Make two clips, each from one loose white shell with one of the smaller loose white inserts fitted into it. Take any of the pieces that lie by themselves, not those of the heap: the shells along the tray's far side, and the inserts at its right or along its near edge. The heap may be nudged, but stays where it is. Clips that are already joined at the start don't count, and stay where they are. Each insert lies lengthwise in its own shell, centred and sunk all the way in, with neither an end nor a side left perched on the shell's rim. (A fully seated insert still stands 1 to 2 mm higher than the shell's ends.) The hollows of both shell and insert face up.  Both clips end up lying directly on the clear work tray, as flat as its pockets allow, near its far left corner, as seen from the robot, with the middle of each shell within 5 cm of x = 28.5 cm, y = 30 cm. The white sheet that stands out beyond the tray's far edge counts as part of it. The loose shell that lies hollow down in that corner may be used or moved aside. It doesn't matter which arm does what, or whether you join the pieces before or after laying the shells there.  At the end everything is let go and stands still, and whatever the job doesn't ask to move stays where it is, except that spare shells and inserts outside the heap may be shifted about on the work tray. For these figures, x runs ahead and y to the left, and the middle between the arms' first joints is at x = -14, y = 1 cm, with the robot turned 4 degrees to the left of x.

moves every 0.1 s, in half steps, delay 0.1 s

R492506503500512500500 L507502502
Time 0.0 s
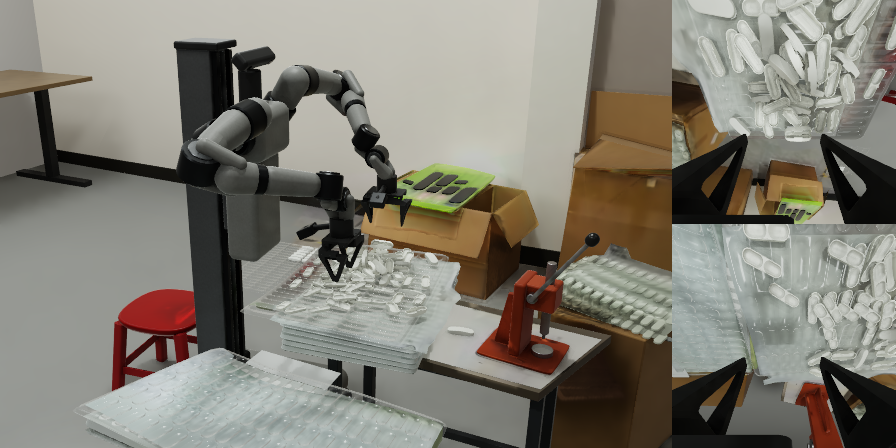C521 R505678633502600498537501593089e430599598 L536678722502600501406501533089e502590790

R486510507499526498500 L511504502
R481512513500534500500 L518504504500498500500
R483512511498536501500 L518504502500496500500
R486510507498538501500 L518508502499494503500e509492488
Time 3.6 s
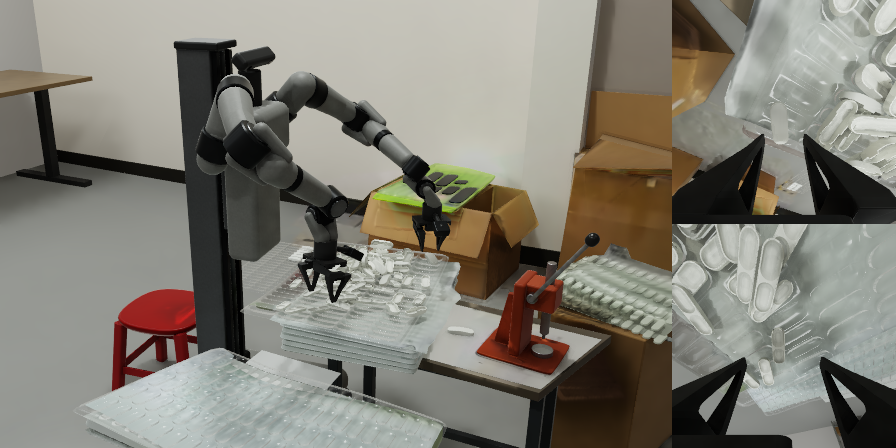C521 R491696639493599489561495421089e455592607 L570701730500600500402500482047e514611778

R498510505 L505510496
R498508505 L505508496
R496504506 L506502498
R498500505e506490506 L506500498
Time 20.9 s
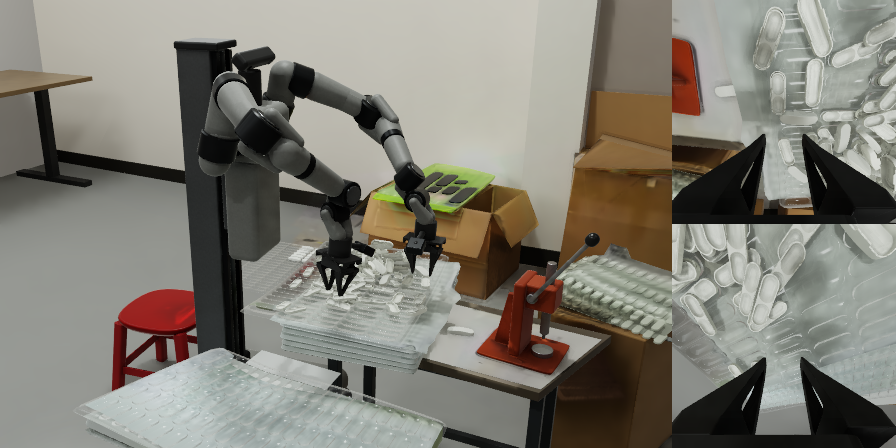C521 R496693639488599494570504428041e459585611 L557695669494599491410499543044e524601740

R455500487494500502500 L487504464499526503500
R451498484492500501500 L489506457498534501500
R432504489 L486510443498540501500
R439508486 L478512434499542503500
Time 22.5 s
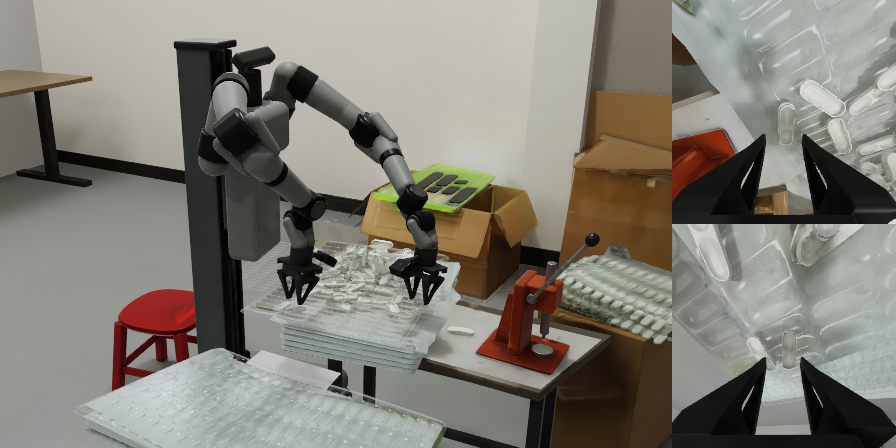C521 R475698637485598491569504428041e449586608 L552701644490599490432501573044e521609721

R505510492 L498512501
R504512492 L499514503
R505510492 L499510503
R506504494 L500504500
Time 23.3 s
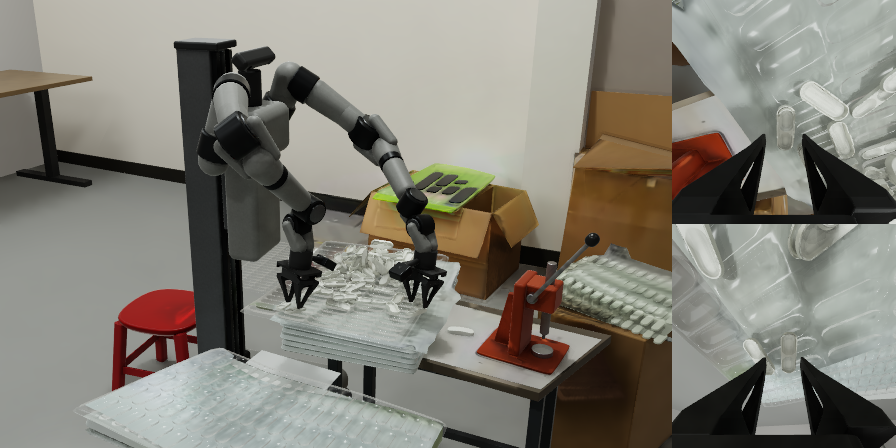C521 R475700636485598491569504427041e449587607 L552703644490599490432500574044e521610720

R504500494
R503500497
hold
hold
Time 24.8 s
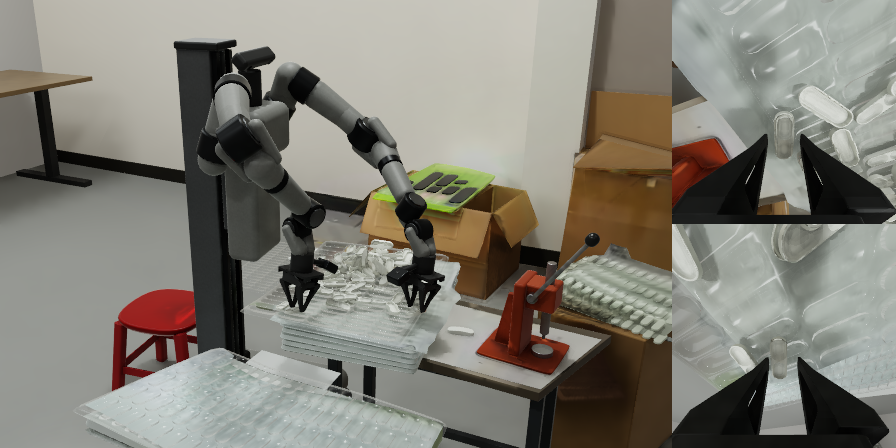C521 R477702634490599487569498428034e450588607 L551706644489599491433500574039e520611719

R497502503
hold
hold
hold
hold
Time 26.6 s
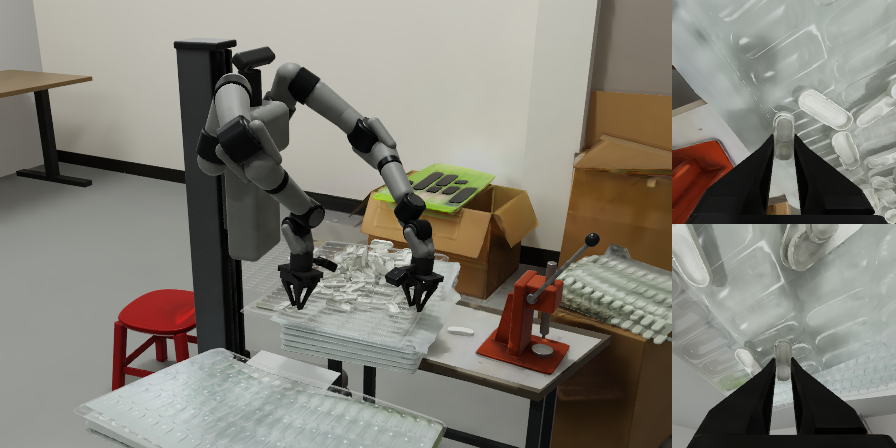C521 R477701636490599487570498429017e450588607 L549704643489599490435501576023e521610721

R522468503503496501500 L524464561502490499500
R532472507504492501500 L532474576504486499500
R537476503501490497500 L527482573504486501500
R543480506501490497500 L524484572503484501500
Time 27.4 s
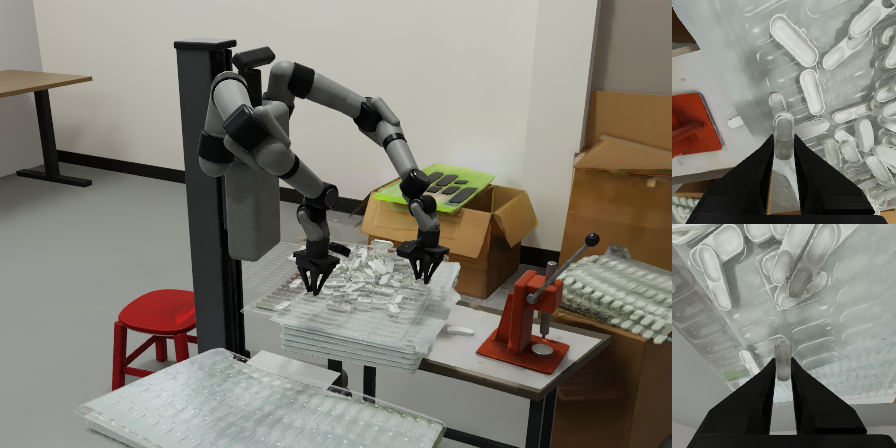C521 R488694640491599492576502435017e455583610 L558697668491599489423500564023e524601740

R546492504502488499500 L516494560501486502500
R560488508503484497500 L521494575501482502500
R543490506501490497500 L523496562502486499500
R541492506503490497500 L517498560502486499500e494496543
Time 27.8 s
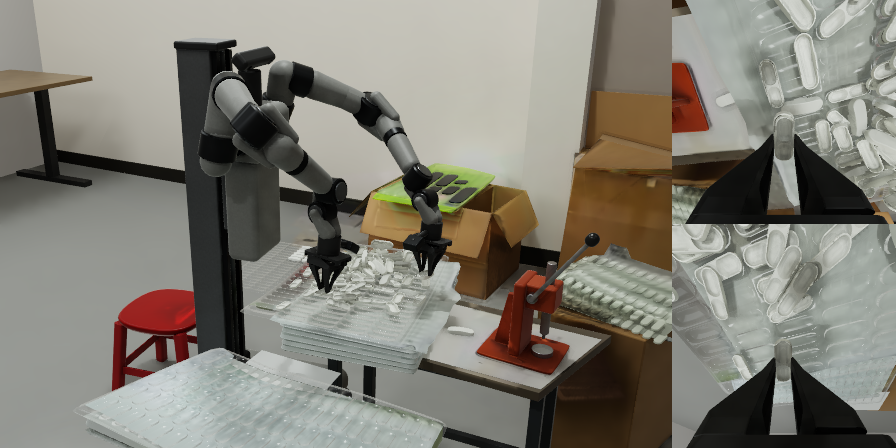C521 R495693642490599493581504441017e459582612 L562696679492599489418500557023e524598747

R548494510504486499500 L512496557500486500500e493496545
R560494512506484498500 L522498571500482500500
R546492509503490497500 L521504563503486501500
R541494508503490497500 L515504558501486502500
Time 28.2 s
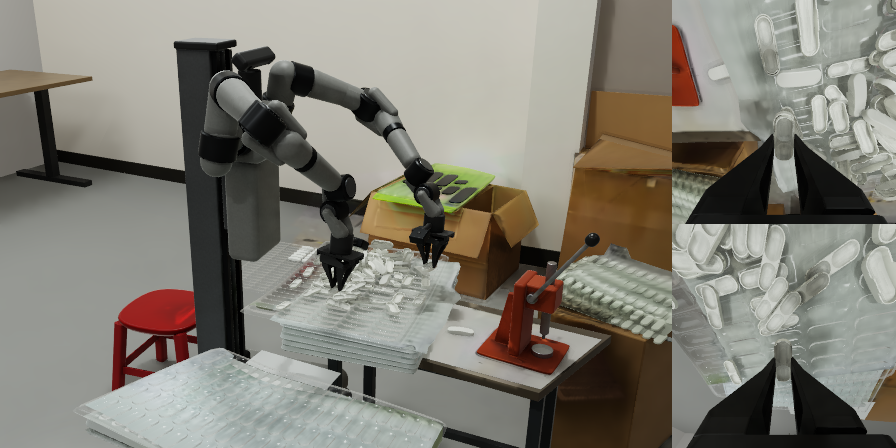C521 R503693644491599496585506448018e463582615 L566696690494599489413501550023e522597755

R548496510504488499500 L514504561499486503500
R562496512505486496500 L517506575499484503500
R544494510503490497500 L515506558501486502500
R539496509503490497500 L513508553501488502500
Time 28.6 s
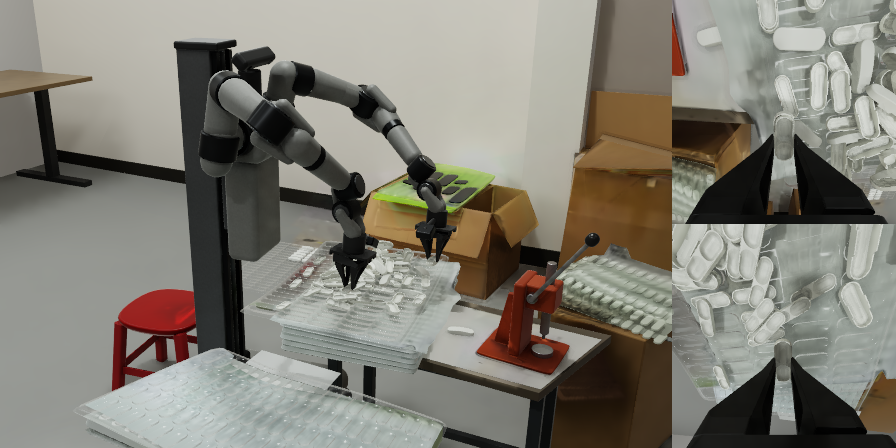C521 R510693646491600499589507454018e467582617 L569696702495599488409500542023e521596761

R547498513504488499500 L514510557499488503500
R560498512504486499500 L518514572499486503500
R540498511504490499500 L517510560500488500500
R540500511503490497500e515514505 L514512550500492500500
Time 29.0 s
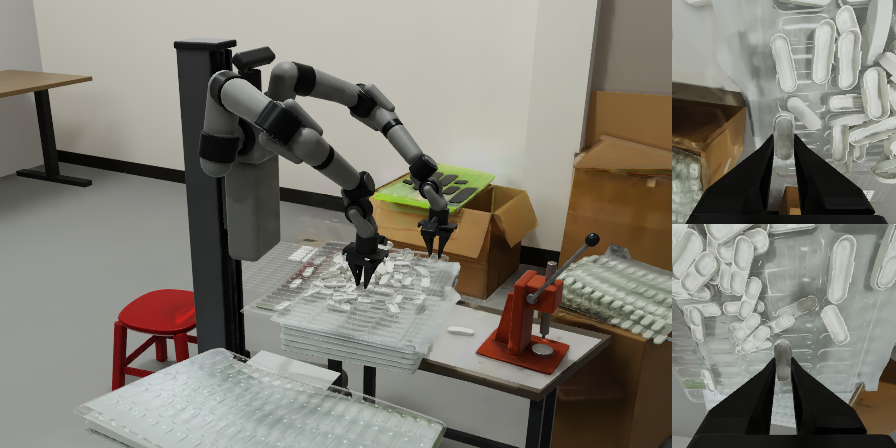C521 R519693648492600501592508461018e471583620 L572699713495599488407500536023e519596765

R545502513504490499500 L512516545
R549504512504490499500 L513520548
R527504509502494499500 L513512540
R525504510 L508512523
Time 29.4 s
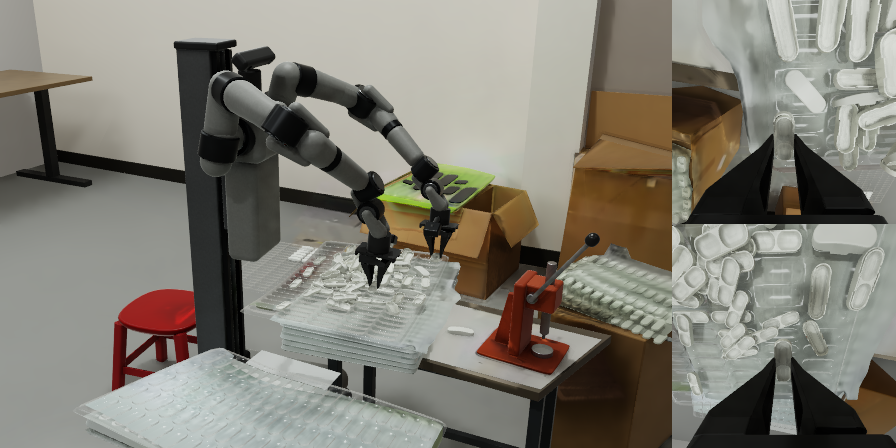C521 R526694650492600502594508466018e474585621 L573702720495599488406499535023e518598767

R529506509 L507514512
R531504508500496500500 L505518515
R524504506 L502516512
R517502505 L503508503
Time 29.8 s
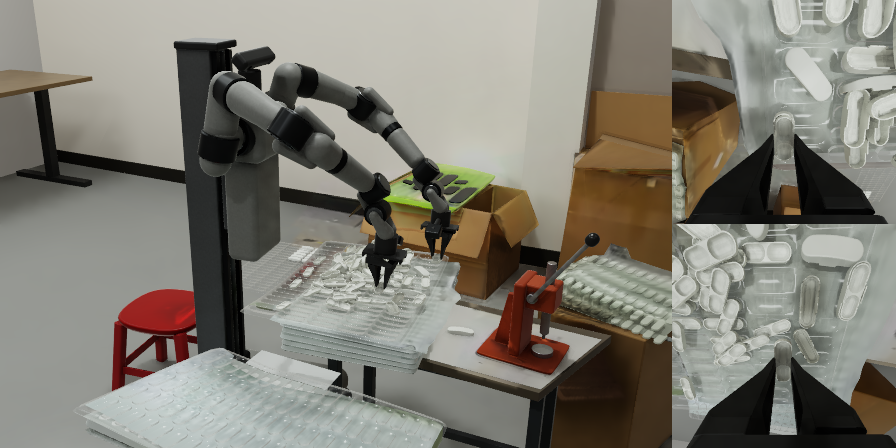C521 R530695651492600502594509467018e477587623 L574705723495599488406499534023e518599768

R514502503 L502504499
R512504504 L501504497
R514504503 L501506497
R514504503 L501504497
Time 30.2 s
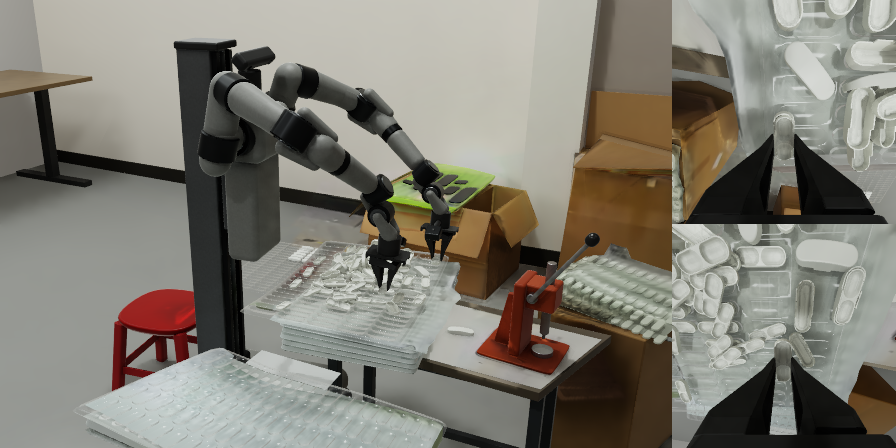C521 R531697652492600502594509467018e478589624 L574706723495599487406500535023e518600768

R514504503 L501504497
R514504503 L499506498
R510502503 L500506500
R507500502 L498506501
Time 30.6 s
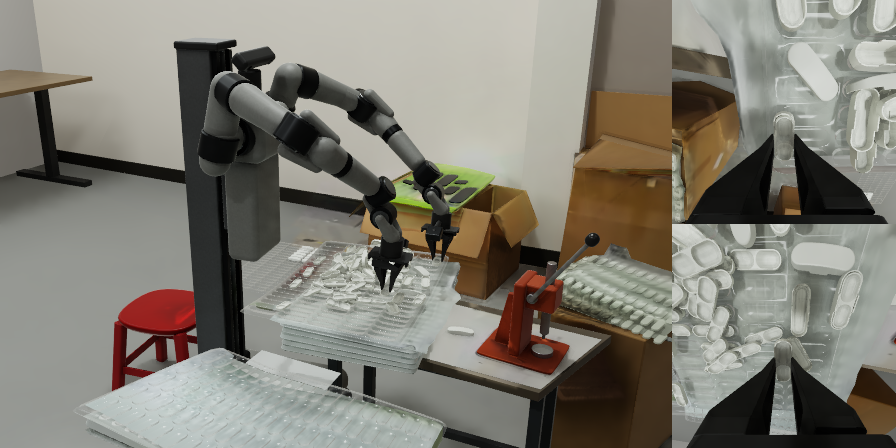C521 R533698652492600502594509467018e479590625 L575707723495599487406500535023e519600768

R506496500 L496506501
R506496500 L496506501
R506496500 L496506501
R506496498 L496504501
R504498499 L496504501
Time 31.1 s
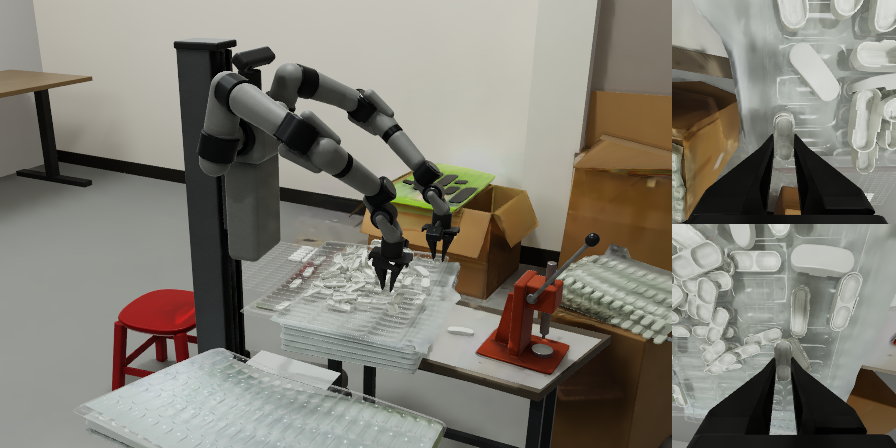C521 R533698653492600502594509468018e479590625 L575707723496599487406500535023e519601768

L496506501
L496504501
L496504501
L496504501
R514504527 L496502501
R526508552498500501500 L496498501
R517508553 L496498501
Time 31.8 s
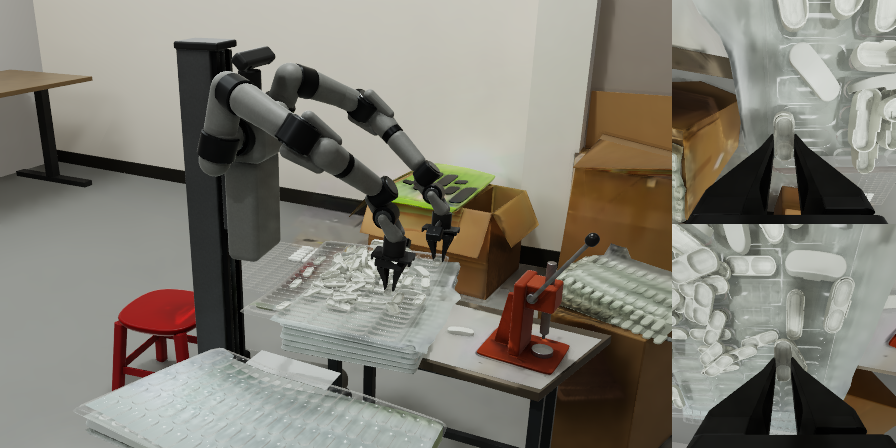C521 R537698656493600502594507467018e481592627 L575707723496599487406500535023e519601768

R511518543 L497500503501498502514
R515526529 L496500501501498502511
R511522517 L496498501500498500507
R503518514 L500492500
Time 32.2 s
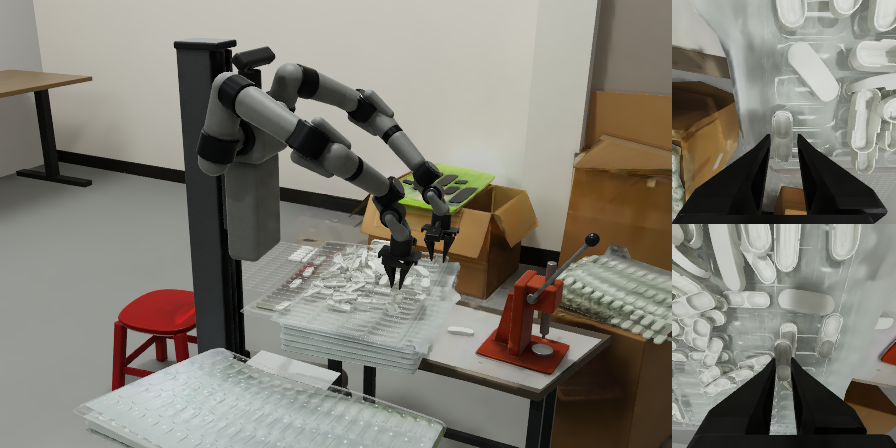C521 R540702663492600502594508468018e486596632 L574707723495599487406500535032e519601768

R503518503 L501488497
R505518496 L503484503
R502514499 L504480505
R500508506 L505478502
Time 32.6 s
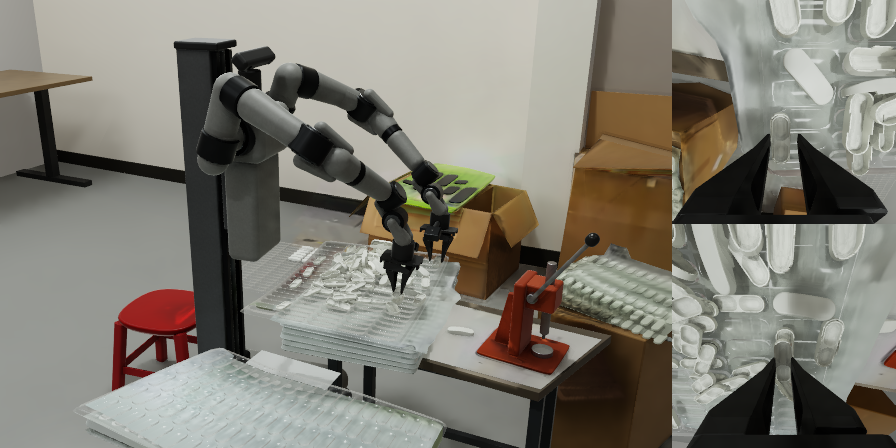C521 R541704662492600501594508467018e487598633 L574706722495599487406500535032e518600768

R499506504 L503478503
R499504503 L501484504
L499484504501500502505
R497502503 L499486504501500502505
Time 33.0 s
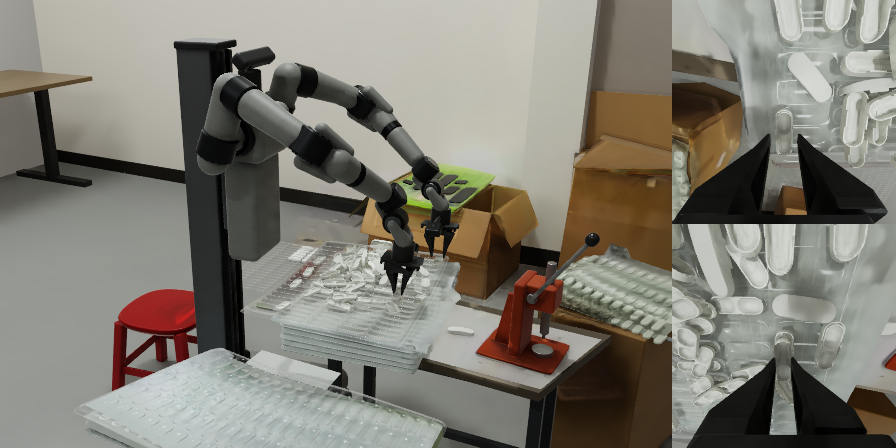C521 R541705662492600501594508468018e487599633 L575703722496599486406501535033e518598769

L499484504
L499488503
L499488503
L497488503
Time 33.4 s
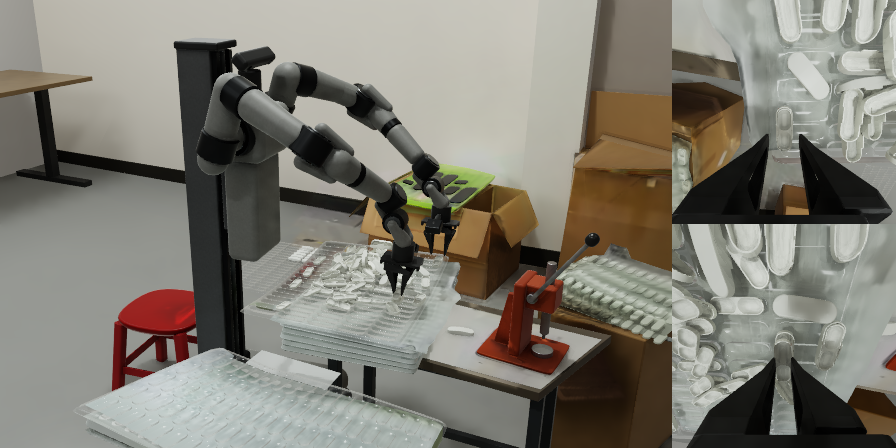C521 R541705663492600501594508468018e487599633 L575701722496599486406501535036e518597769

L499484503
L499488503
L499492503
L497496503
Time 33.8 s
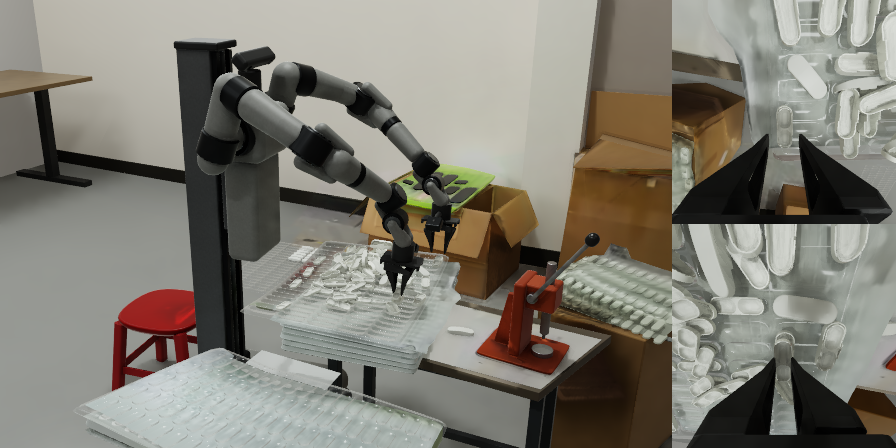C521 R541705663492600501594508468018e487599633 L575699722496599486406501535036e517596770

L498498505
L498498505
L499498504
L500498500
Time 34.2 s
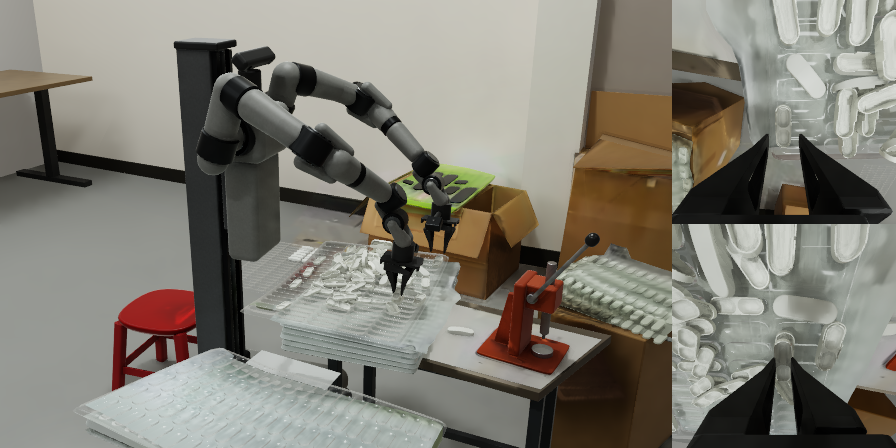C521 R541705663492600501594508468018e487599633 L574699722496599487406500535036e517596770

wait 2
R500502500
R501504502
R501506502
R500506500
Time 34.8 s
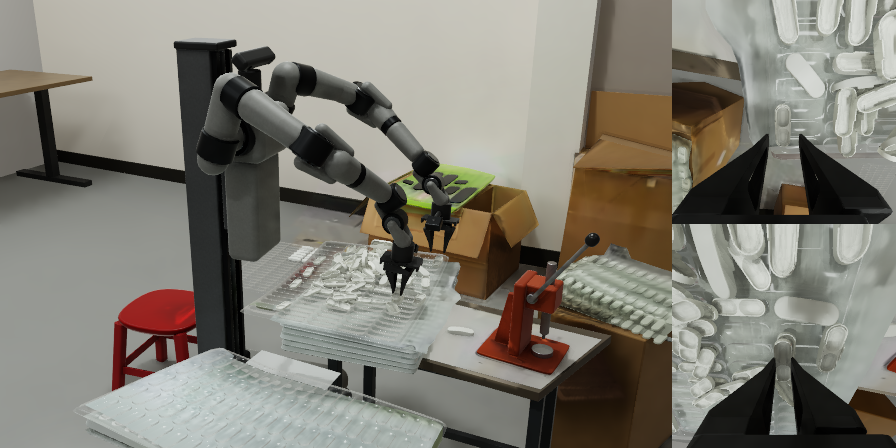C521 R540706664491600502594509468018e487599633 L574699722495599487406500535036e517595770

R502506495
R506506494
R506506494
R504504494
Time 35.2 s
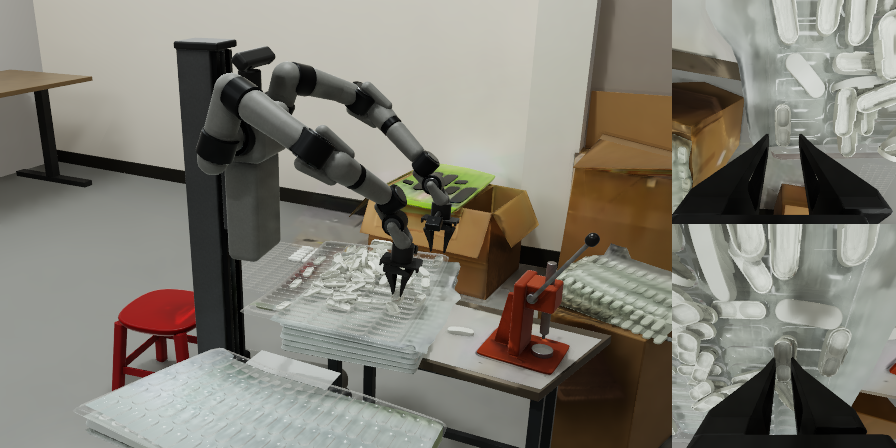C521 R541707664491600502594509468018e487600634 L574699722495599487406500535036e517595770

R506504494
R506506494
R504506494
R502506495
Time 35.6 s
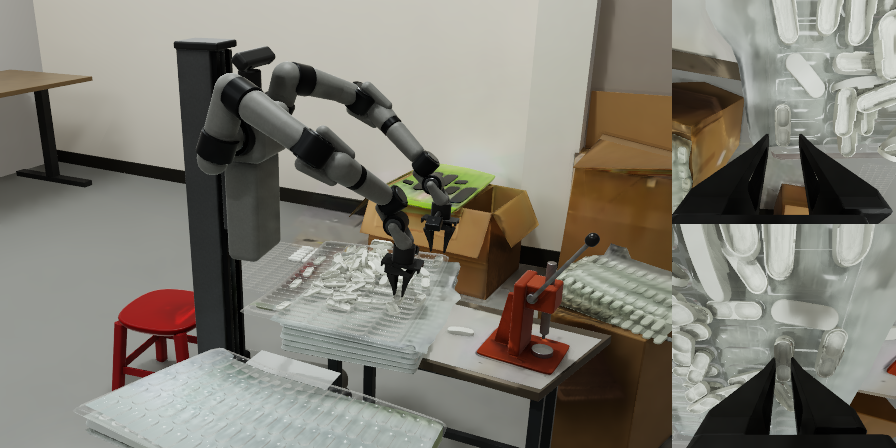C521 R542707663492600502594508468018e488600634 L574699722495599487406500535036e517595770

R502506495
R501506496
R501504496501502502490
R501504496
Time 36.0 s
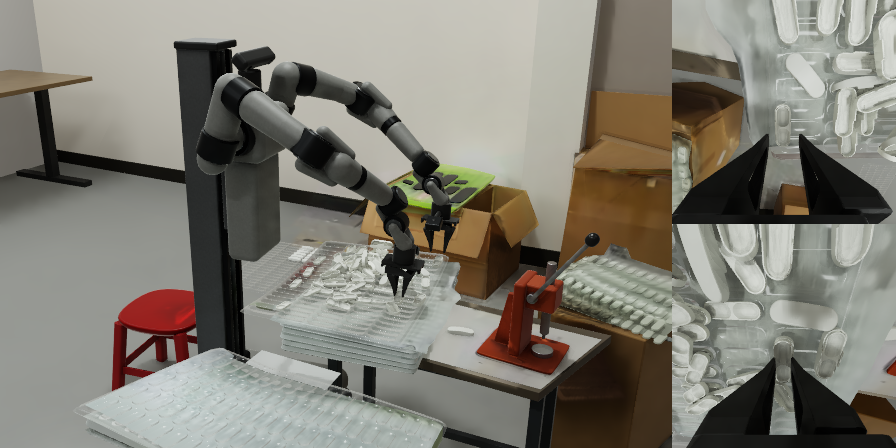C521 R542707663492600502594509468018e488601634 L574699722495599487406500535036e517595770

R500504494498502501504
R499502496
R499502496
hold
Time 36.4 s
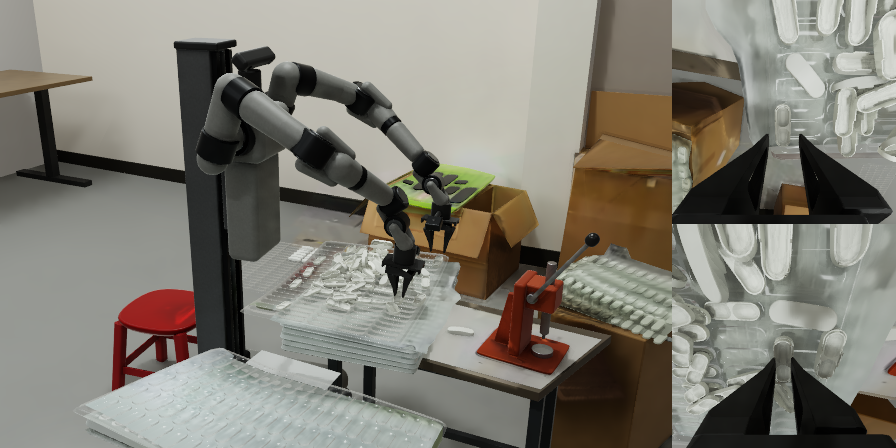C521 R542707663491600502594509468018e488601634 L574699722495599487406500535036e517595770

hold
R499500496
R499496496
R500496494
R501498491
R502498493
R502500495
R502500495
R502500495
R502500493
R502500493
R502500493
R502500493
R502500493
R501500496
R501496496
R501494496
R501492496
R501490497
R499492498
R499492498
R499492498
R499494498
R500494500
R500494500
R500494500
R500496500500500500490
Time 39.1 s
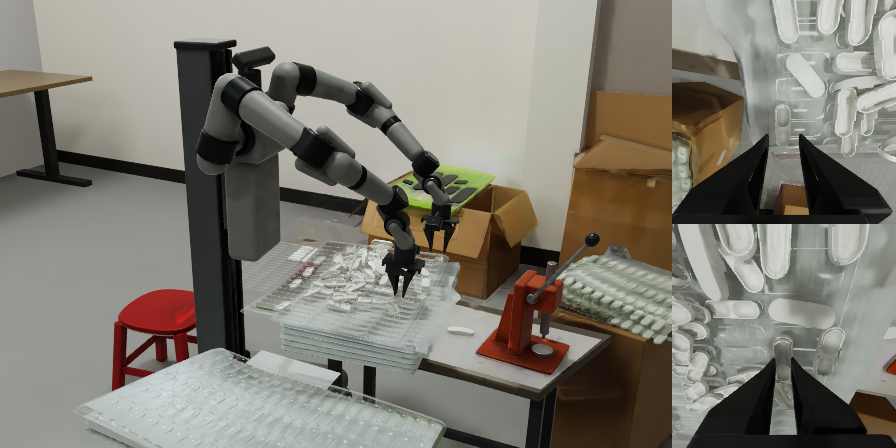C521 R542706663492600502594508468018e488600634 L574699722495599487406500535036e517595770

R497498499501500502504
R497500499
hold
R502500499500500500490
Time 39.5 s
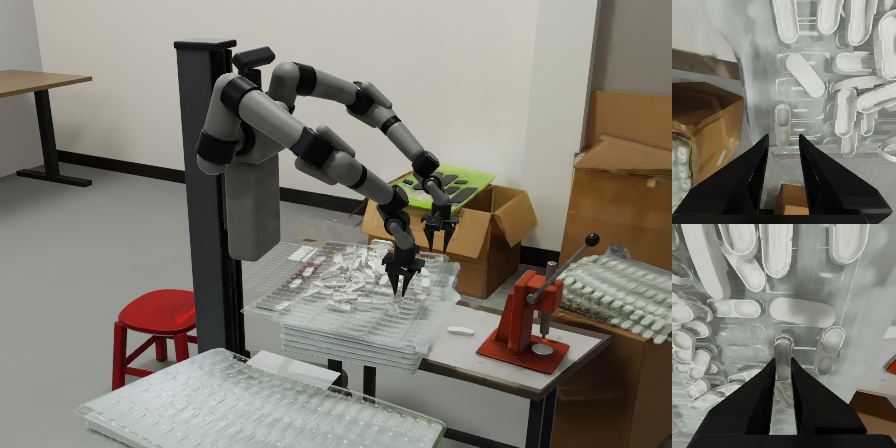C521 R542706663491600502594509468018e487600634 L574699722495599487406500535036e517595770

hold
R500502500500500500504
R500504500
R500506500
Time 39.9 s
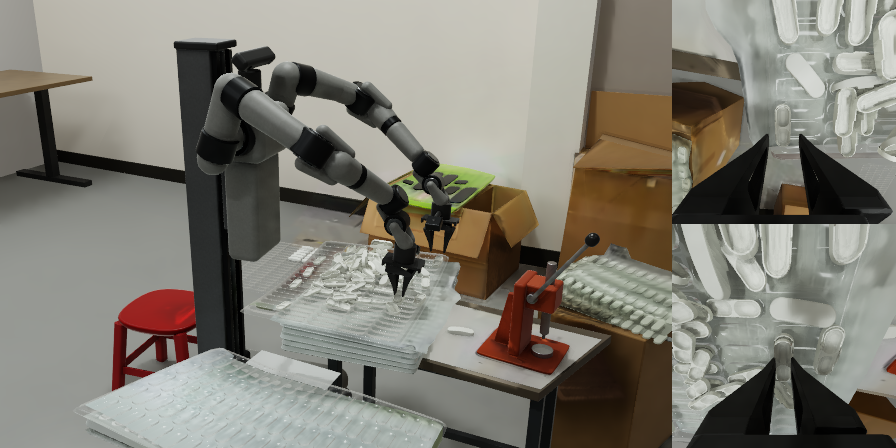C521 R542706663491600502594509468018e487600634 L574699722495599487406500535036e517595770

R501506497
R499504498
R499504498
R498504501
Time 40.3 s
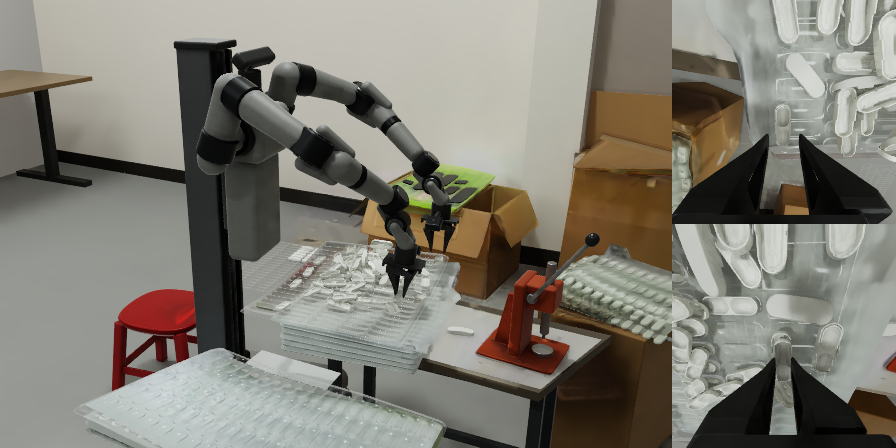C521 R542707662491600502594509467018e487600634 L574699722495599487406500535036e517595770

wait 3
R500502500500500500490
hold
R499500498500500500504
hold
hold
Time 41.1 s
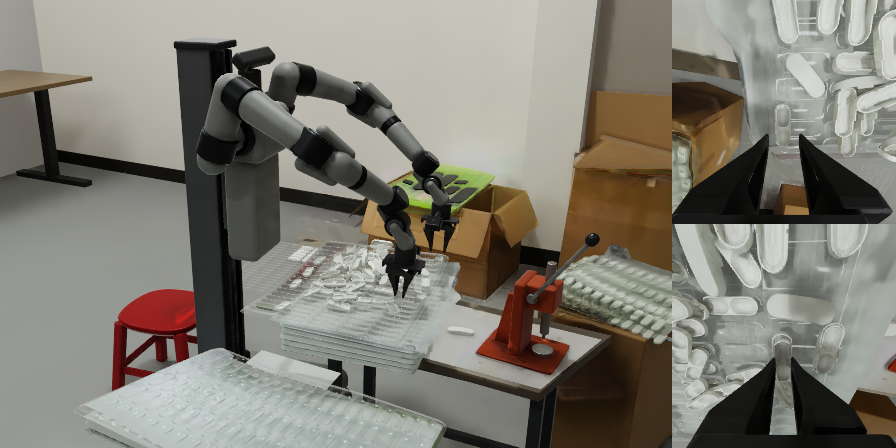C521 R542707662491600502594509467018e487600634 L574699722495599487406500535036e517595770

R498496505
R496490508
R495488510
R494490513
R499494503
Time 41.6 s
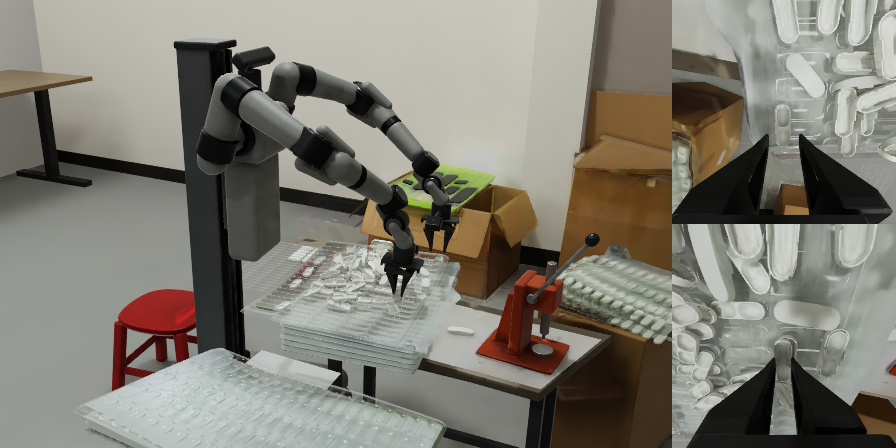C521 R541706664490599503594510468018e487600634 L574699722495599487406500535036e517595770

R503500497
R503502497
R504504494
R503502497
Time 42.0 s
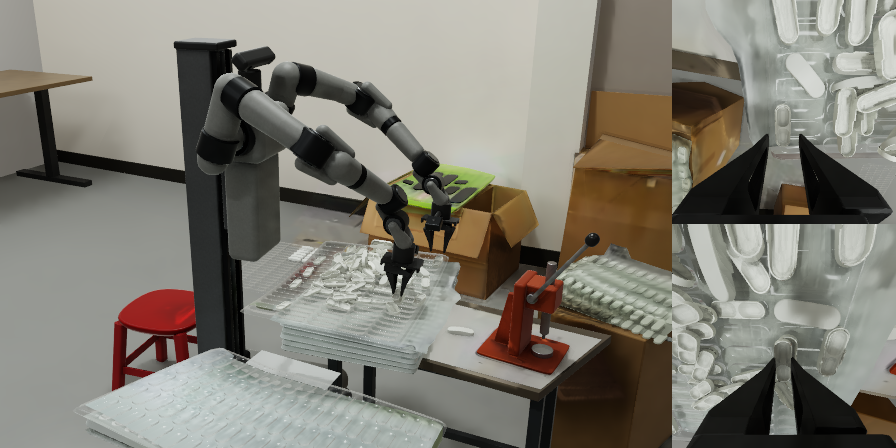C521 R541706663490600502594510468018e487600634 L574699722495599487406500535036e517595770

hold
hold
hold
R503498501501498497490
R503498501501498497504
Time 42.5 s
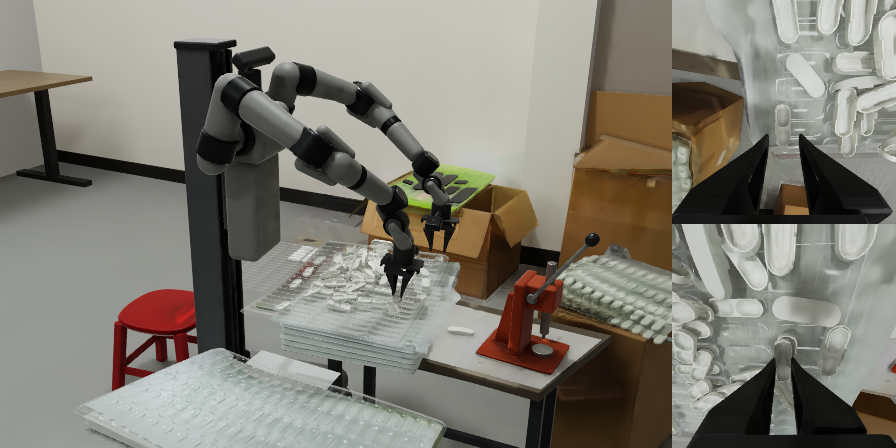C521 R541707663491600502594510467018e487600634 L574699722495599487406500535036e517595770

hold
hold
hold
R503500497500500500490
R505500496
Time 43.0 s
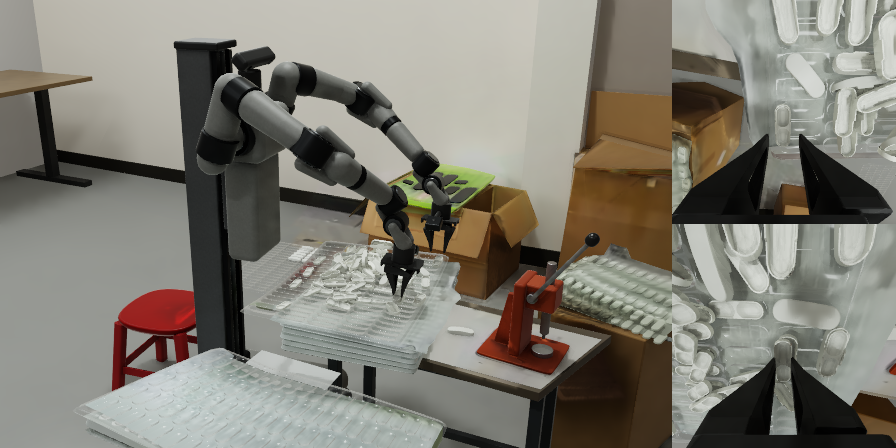C521 R541707663491600503594509468018e487600634 L574699722495599487406500535036e517595770

R506500498500500500504
R505500496
R505500496
R506500498
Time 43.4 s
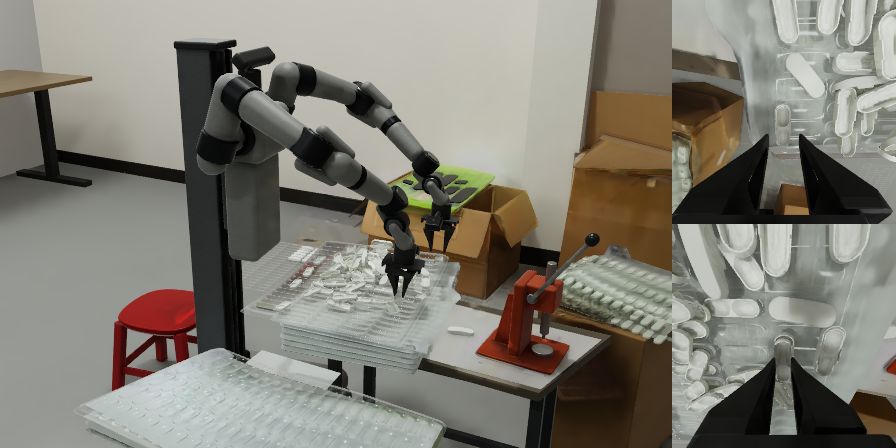C521 R542707662492600502594508468018e487600634 L574699722495599487406500535036e517595770

R504502499
R503504501
R501504504
R499504504
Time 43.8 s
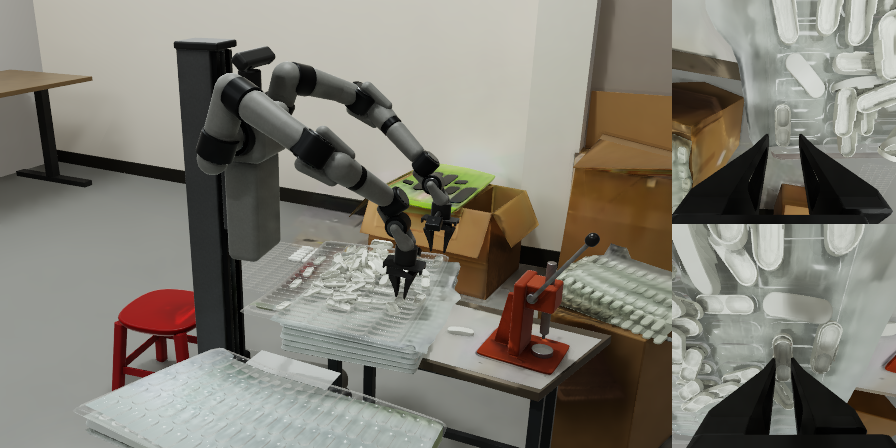C521 R543707661492600501594508468018e488600634 L574699722495599487406500535036e517595770

R499502503
R499502503
R499502504501500502490
R499502504
R497502503501500502504
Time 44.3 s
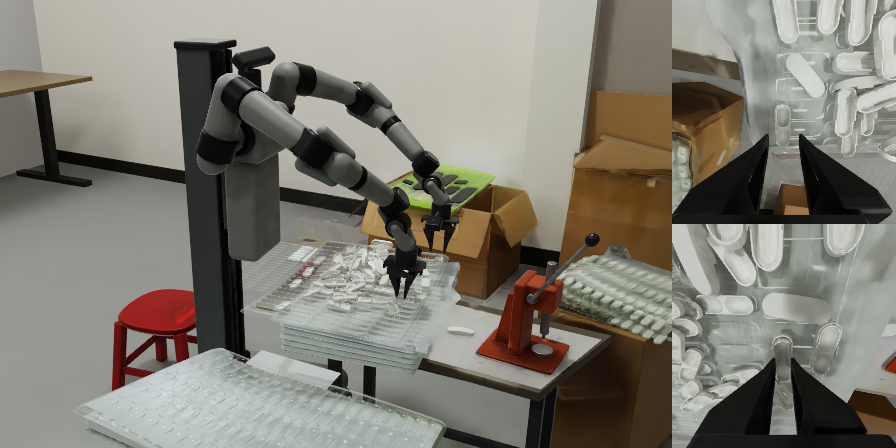C521 R543707661492600501594508468018e488601634 L574699722495599487406500535036e517595770

R497502503
R497502503
R497502503
R496502501
R498500501
R499498503
R499498503500500500514
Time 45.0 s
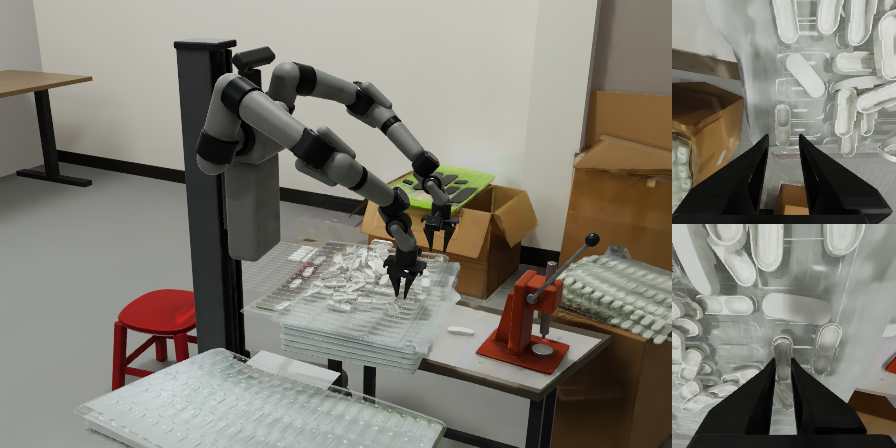C521 R543707661491600502594509468018e488601634 L574699722495599487406500535036e517595770

R498498501500500500511
R500498500500502500508
hold
hold
